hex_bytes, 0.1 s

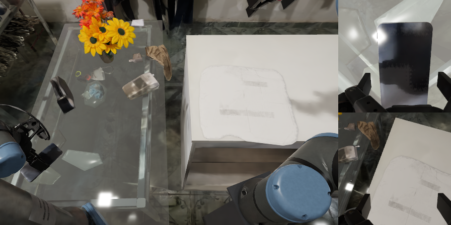R 224 280 453, -14 89 44, 95 -1 31, 88. L -497 730 237, 0 100 0, 78 0 -63, 88. Camera 749, -1 85 52, 100 1 0

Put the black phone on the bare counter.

80080080080080080000080180581E800800800001
